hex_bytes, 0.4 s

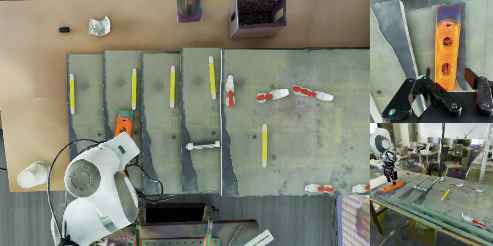R -181 958 -145, 2 100 -1, -99 2 14, 67. Camera 1046, 1 100 -6, 100 -1 0

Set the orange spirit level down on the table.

8027FA8018008008003B4
